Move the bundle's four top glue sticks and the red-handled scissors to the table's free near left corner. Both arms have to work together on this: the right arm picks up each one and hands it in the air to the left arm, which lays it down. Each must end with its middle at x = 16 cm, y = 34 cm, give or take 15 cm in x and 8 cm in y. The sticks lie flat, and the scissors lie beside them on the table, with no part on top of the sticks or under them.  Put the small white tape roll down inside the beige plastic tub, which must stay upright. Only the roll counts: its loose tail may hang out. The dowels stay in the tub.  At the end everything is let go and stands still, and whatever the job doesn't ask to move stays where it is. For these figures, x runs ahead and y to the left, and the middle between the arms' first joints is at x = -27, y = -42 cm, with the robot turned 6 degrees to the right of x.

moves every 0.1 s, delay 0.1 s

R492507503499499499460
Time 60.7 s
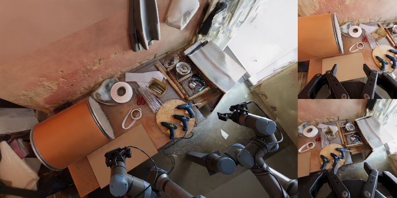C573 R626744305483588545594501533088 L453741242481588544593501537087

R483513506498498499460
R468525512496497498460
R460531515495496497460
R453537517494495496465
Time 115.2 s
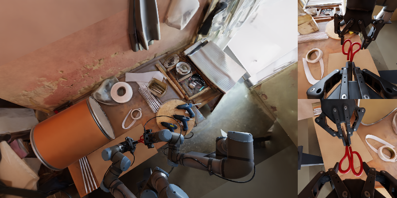C573 R493817259454588494486500599082 L476815254556579525540500408016

L500500501500500500484
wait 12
R500500499500500501514
R500500499500500501507
R505490500500500500507
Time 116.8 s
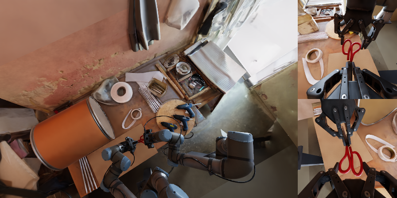C573 R493817259453588494486500599084 L476815254557579524540500408016

R510480501
R513470513501495498500
R513467524503490496500
R501485539505483492500 L492501493500496500490
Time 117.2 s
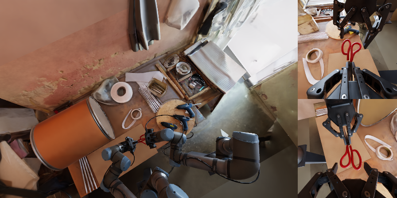C573 R497808263456589492480499598088 L476815254556579525540500408016

R489504545507479489500 L484502485500493500490
R480520551508476488460 L470505471500486500490
R481521551508476488460 L463506463500483500490
R482522552508476488460 L456508456500478500490
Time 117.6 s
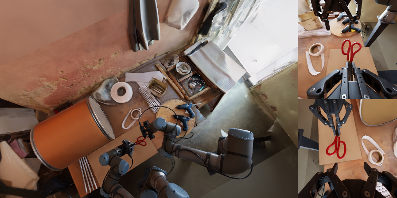C573 R491812282474596490449495586063 L464817244551579535556500417016

R481522552508476487460 L455508455500478500490
R481521552508476487473 L453508453500477500490
R481521552508476487481 L452508453500478500490
R484530549507478489492 L452508454500477500490
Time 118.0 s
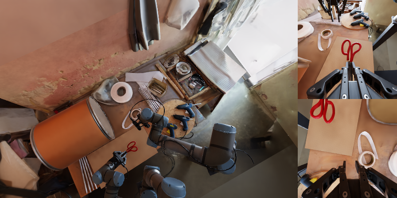C573 R484818298490599494427497569028 L449819229541579547575500434016

R485539547507480490500 L451509455500477500490
R491544534504487494500 L449510457500476500490
R495541523502493496500 L447511459500477499490
R500530510 L446511463500477499490
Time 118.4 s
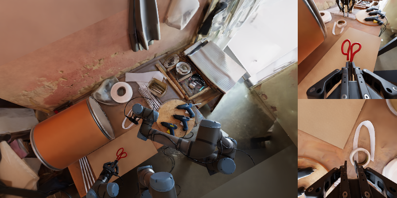C573 R480832311499600499415500553028 L430823213525579556591500459016

R500520506 L444511465500477500490
R500508503 L442512468500476500490
R501505502 L441513469500476500490
R501503502 L439514473500476500490
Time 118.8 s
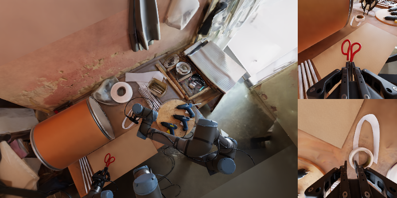C573 R480836312500600499415500553028 L409827200508579561599500488016

R501502502 L438514475500477500490
R500502502 L437515479500477500490
R500502502 L437515480500477500490
R500502501 L437516482500477500490
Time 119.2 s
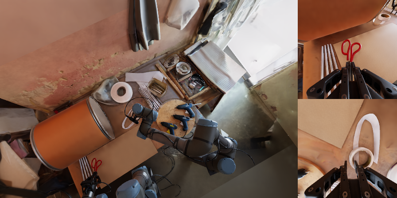C573 R480837312500600499415501553028 L386832192489579561598500518016

L436516483500477499490
L436517484500478499490
L437516484500478500490
L447514486500481500490
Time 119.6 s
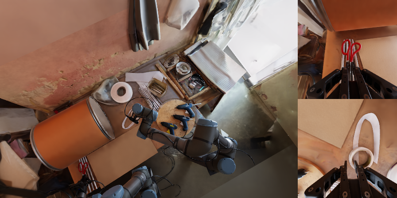C573 R480837312500600499415500553028 L362838185472579555589500545016

L456512488500484500490
L472508493500490500490
L482505495500494500490
L494502498
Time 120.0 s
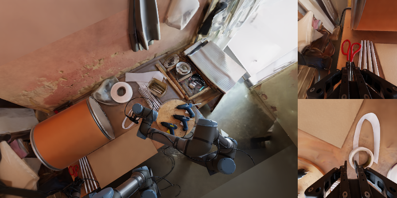C573 R480837312500600499415501553028 L350841182464579550581500558016

L497501499
hold
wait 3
R499504500 L500504502
R498509499 L499508504
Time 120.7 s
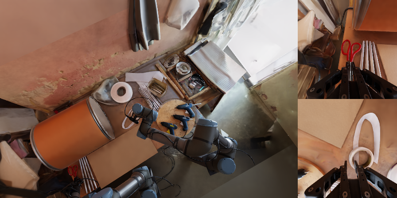C573 R480837312500600499415501553028 L349842182464579550581500559016

R497513499 L499512507
R498514499 L499513508
R499514499 L500510506
R500514499 L500507504
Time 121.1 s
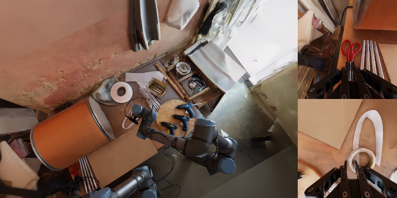C573 R480842312500600499415501553028 L348846185464579550581500559016

R499510499 L500503501
R499507500 L501501501
R499503500 L500500500500500500517
L500500500500500500517
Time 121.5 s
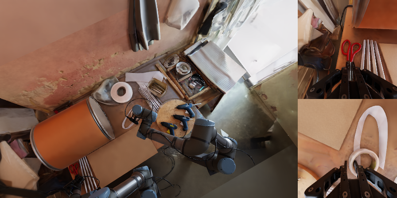C573 R479845312500600499415501553028 L348847185464579550581500559016

L500500500500500500517
L500499500500500500510
hold
hold
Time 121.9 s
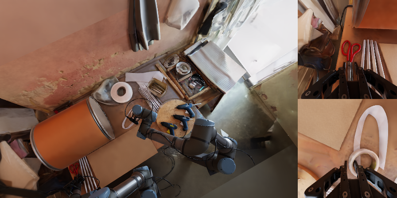C573 R479845312500600499415501553028 L348846185464579550581500559033

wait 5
R500500500500500500473
R500500500500500500473 L500500500
R500500500500500500474 L502490497
R500500500500500500486 L504480494
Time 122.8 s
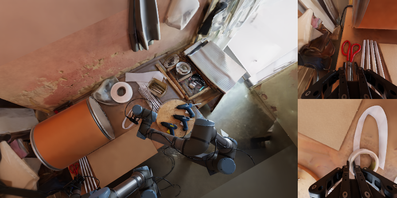C573 R479845312500600499415501553014 L348846185464579550581500559033

R500492500500500500487 L508463489
R500484500500500500487 L512455487
R502469502 L516449486
R503459504 L518451486
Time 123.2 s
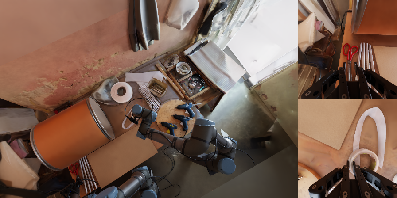C573 R479841312501600499415501553014 L352830180464579550581500559033

R511452515 L517456488
R519451525 L515460489
R527457537 L510473493
R531464542 L506483495
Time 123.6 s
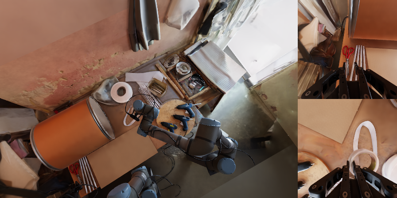C573 R485824319500600499415501553014 L358815176464579550581500559033

R534471547 L502494498
R535473548 L501497499
R535477549
R536480549
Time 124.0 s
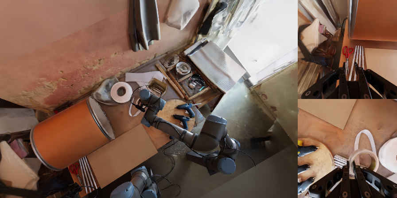C573 R497815337500600499415501553014 L358814176464579550581500559033

R537485550
R538491550
R538497551
R538500551
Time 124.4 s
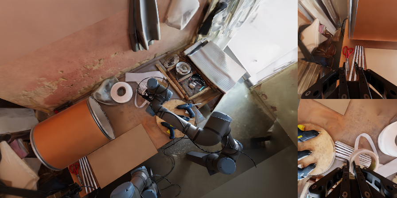C573 R510811355500600499415500553014 L358814176464579550581500559033

R536503548
R534504545
R528504537
R524503531
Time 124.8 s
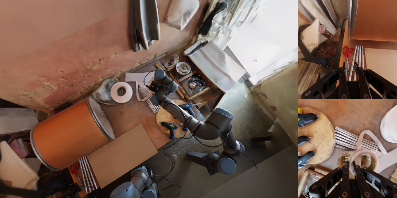C573 R522812372500600499415500553014 L358814176464579550581500559033

R516502520
R511502514
R505501506
R503500503
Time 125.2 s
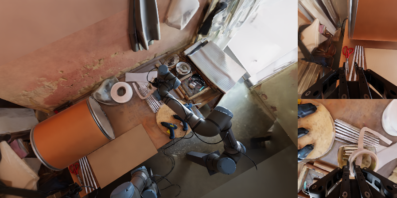C573 R526813378500600499415500553014 L358814176464579550581500559033

hold
hold
hold
hold
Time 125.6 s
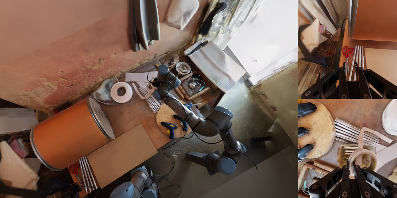C573 R527813378500600499415501553014 L358814176464579550581500559033

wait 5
R500506499
R500512499
R501518499
R500518500
R501519501
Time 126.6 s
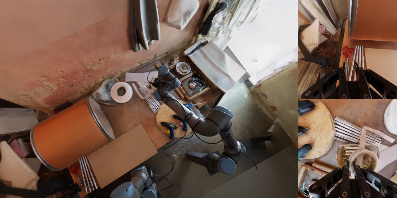C573 R527818378500600499415500553014 L358814176464579550581500559033

R501519501
R502520501
R501521501
R501520502
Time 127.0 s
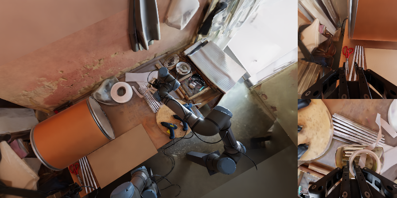C573 R527825379500600499415500553015 L358814176464579550581500559033

R501520501
R502515501
R502511500
R501506500
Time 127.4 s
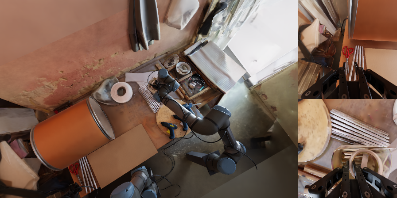C573 R528829379500600499415500553015 L358814176464579550581500559033

R501504499
R500503499
R500502499
hold
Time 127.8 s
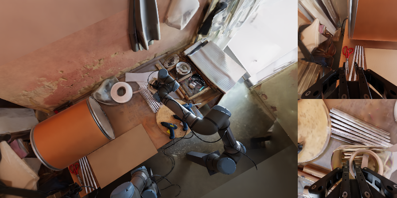C573 R528829379500600499415500553015 L358814176464579550581500559033

hold
hold
hold
hold
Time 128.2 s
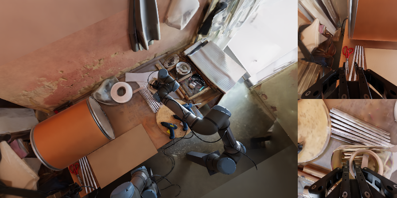C573 R528829379500600499415500553015 L358814176464579550581500559033

hold
hold
hold
hold
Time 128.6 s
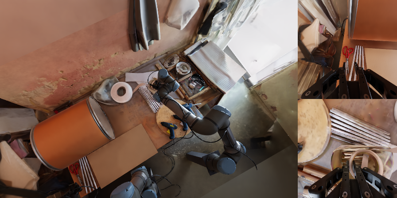C573 R528829379500600499415500553015 L358814176464579550581500559033

hold
hold
hold
hold
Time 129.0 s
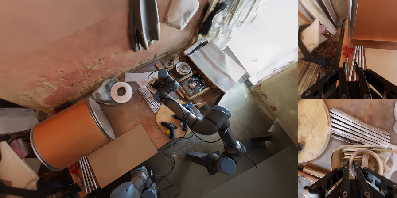C573 R528830379500600499415500553015 L358814176464579550581500559033

hold
hold
hold
hold
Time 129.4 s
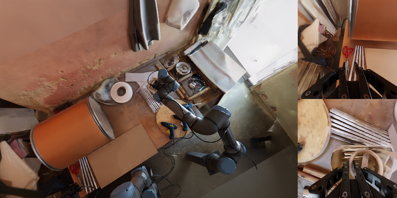C573 R528830379500600499415500553015 L358814176464579550581500559033

hold
hold
hold
hold
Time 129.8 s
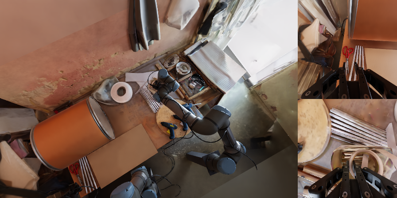C573 R528830379500600499415500553015 L358814176464579550581500559033

hold
hold
hold
hold
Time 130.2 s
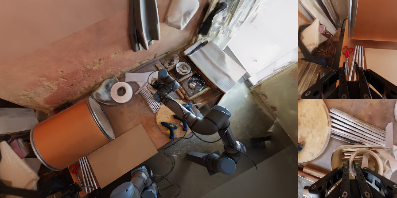C573 R528830379500600499415500553015 L358814176464579550581500559033

hold
hold
hold
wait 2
R500501500500500500515
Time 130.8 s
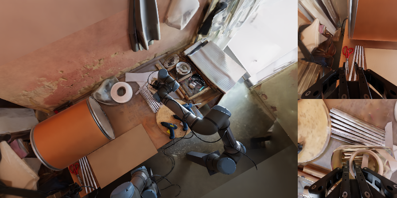C573 R528830379500600499415500553015 L358814176464579550581500559033

R500501500500500500515
R500501500500500500515
R500499500500500500507
R500492500
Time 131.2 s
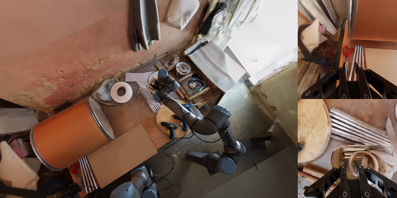C573 R528830379500600499415501553030 L358814176464579550581500559033

R500485500
R500472501
R499462501
R500457499
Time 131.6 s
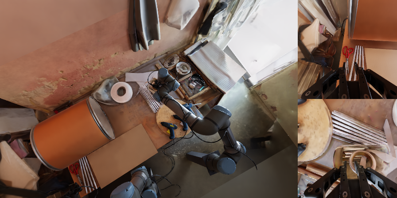C573 R528823379501600499415501553030 L358814176464579550581500559033

R502457498
R506459493
R509460489
R514464483
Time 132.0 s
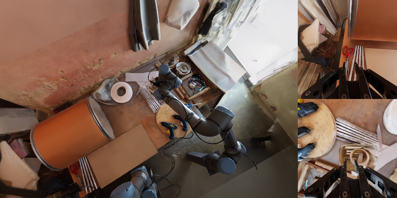C573 R530809377500600499415501553030 L358814176464579550581500559033

R517468479
R517473479
R515476481
R510482487
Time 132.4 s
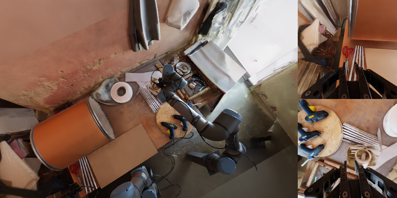C573 R536799370500600499415501553030 L358814176464579550581500559033

R508487490
R504493495
R502496497
R499497500
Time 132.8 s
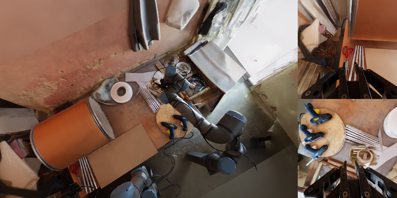C573 R538797367501600499415501553030 L358814176464579550581500559033

R499497500
R499497500
hold
hold
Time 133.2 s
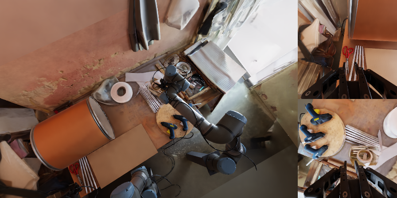C573 R538796367500600499415501553030 L358814176464579550581500559033

hold
hold
hold
hold
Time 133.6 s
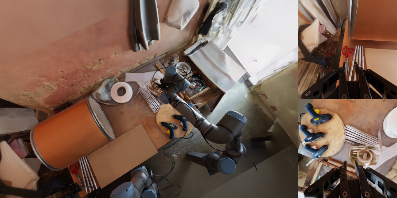C573 R538796367500600499415501553030 L358814176464579550581500559033

hold
hold
hold
hold
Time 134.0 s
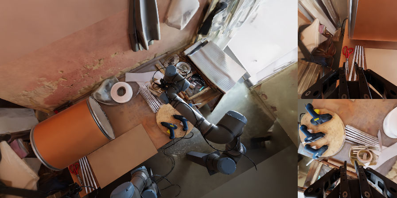C573 R538796367500600499415501553030 L358814176464579550581500559033

hold
hold
hold
hold
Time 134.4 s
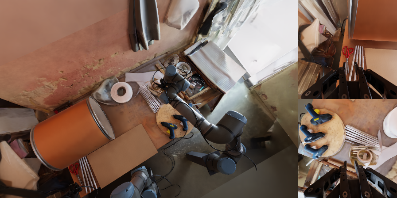C573 R538796367500600499415501553030 L358814176464579550581500559033

done
